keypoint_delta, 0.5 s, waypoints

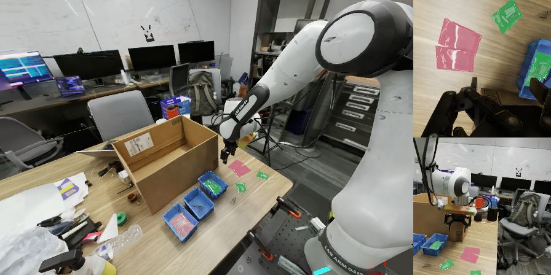R 92 600 609, -4 100 -5, -61 -6 -79, 76. Camera 738, -3 59 81, 100 5 0

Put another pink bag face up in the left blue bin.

R568524586479499349404451507
